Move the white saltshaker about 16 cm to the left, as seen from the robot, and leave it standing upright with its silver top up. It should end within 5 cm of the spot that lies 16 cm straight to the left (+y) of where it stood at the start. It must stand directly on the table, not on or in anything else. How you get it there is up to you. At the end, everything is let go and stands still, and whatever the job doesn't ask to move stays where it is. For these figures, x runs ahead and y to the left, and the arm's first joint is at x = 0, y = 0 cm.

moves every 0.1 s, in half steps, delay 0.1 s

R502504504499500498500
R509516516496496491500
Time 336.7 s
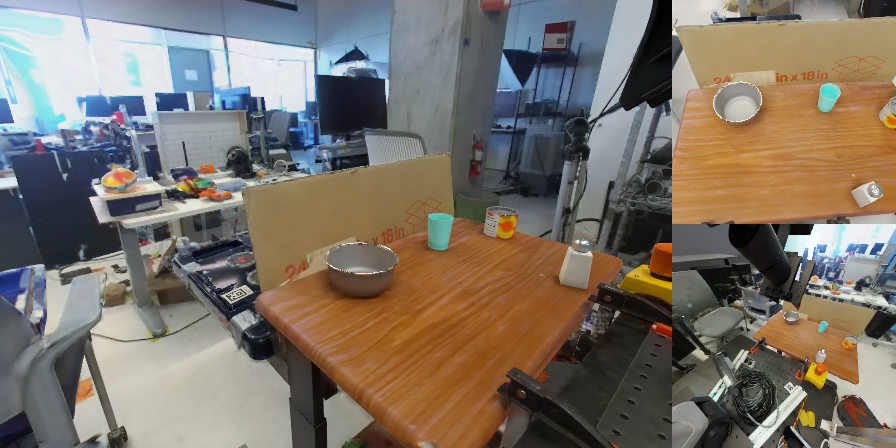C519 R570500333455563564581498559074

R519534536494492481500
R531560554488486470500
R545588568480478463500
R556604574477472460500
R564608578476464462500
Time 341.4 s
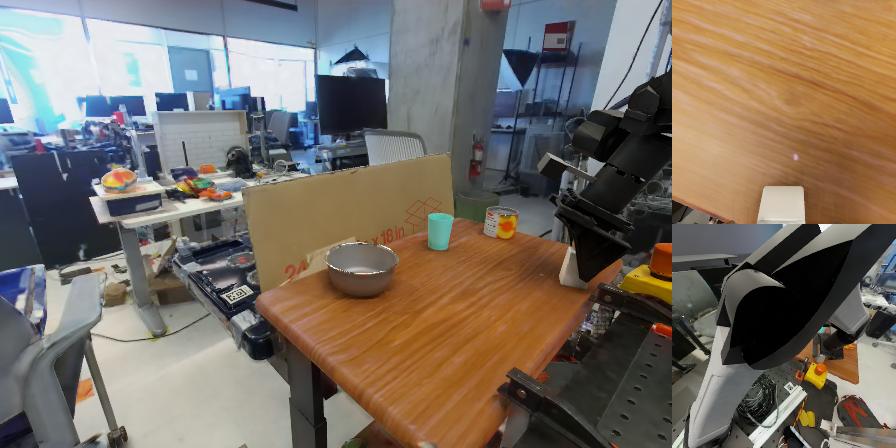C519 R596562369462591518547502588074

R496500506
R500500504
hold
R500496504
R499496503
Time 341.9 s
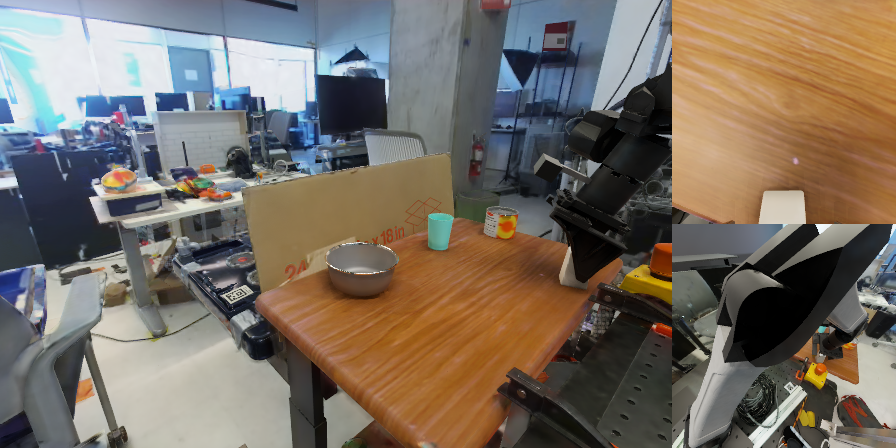C519 R596563370463591519548502588074

hold
hold
hold
R500498500502498499460
R500498500500498500460
R500500500500498500460
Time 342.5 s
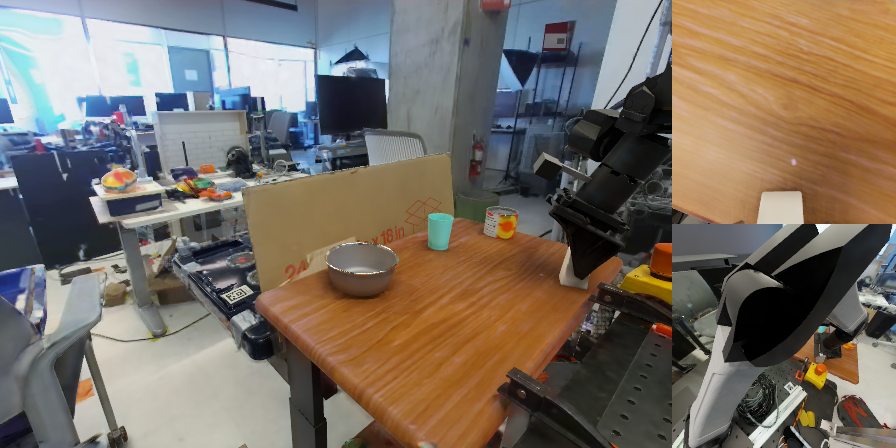C519 R595563370463591519548501588034

R500498500500500500462
R500498500500500500471
R500500500500500500472
R500500500500500500472
R500500500500500500472
R499484498
R499470498
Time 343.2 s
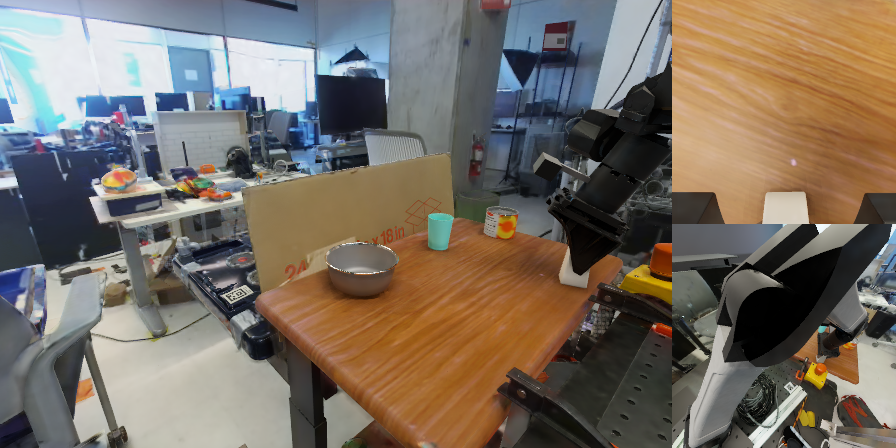C519 R595562370464591518548502588029

R491450495
R485434495
R487442499506500500490
R491448506509500501490
R499458509509502501490
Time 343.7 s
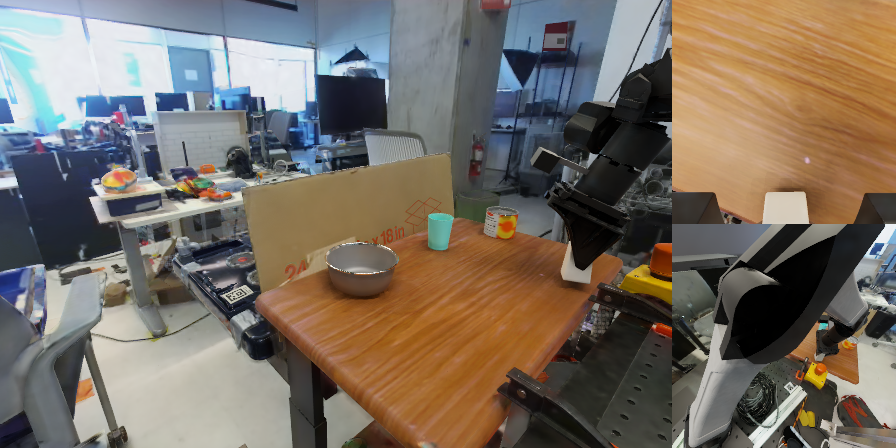C519 R593558368464592515547504588029

R502464506507504501490
R502466504507504501490
R502466504507504501490
R502470504507502501490
R501482502
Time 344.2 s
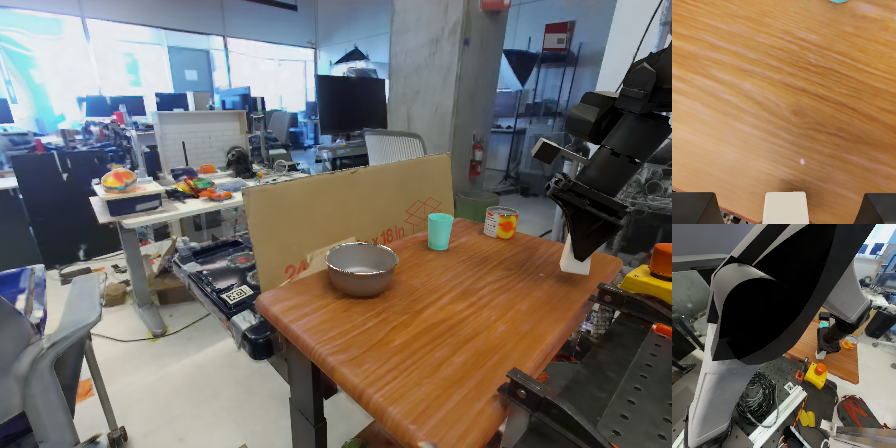C519 R593554369464591519547501588029

R501496497
R503506497
R503506497
R503506497
R502506495
R500506496
R500506496
R502506495
R503506497
R500506496
R500504496
R501504497
hold
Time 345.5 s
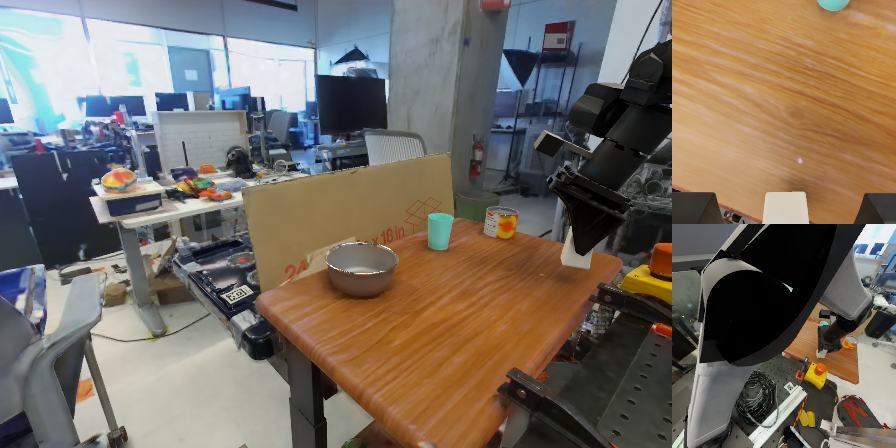C519 R593554369464591519548501588029

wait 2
R475496482
R452490466
R438482458
R425474459
R425474459505504502490
